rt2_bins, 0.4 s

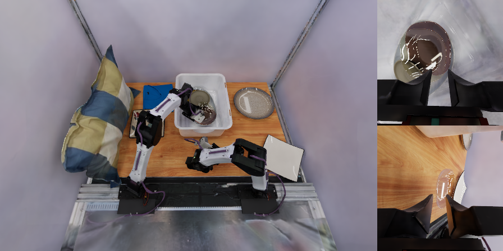R 193 -149 60, 72 -53 -46, 15 -52 84, 32. L 432 9 80, -3 -57 -82, -71 59 -38, 34. Camera -168 54 963, 51 -1 -86, 0 -100 1

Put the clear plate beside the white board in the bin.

0 128 128 126 127 129 122 161 128 128 127 128 128 128 156
